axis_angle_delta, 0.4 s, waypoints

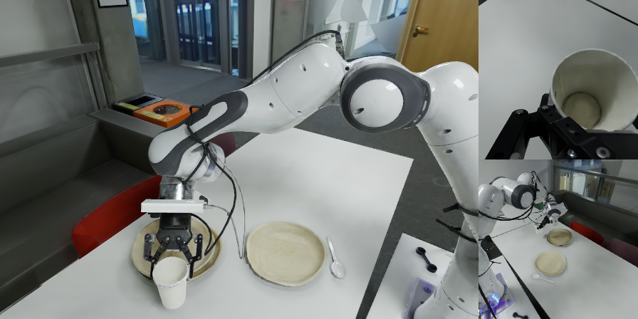R 533 333 137, -45 57 -69, 77 64 2, 73. Camera 131 591 727, 53 -67 -51, -78 -62 0

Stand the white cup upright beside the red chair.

position: 2.2 1.9 -5.1; rotation: -0.18 0.05 -0.98 10.0; gripper: 7.4
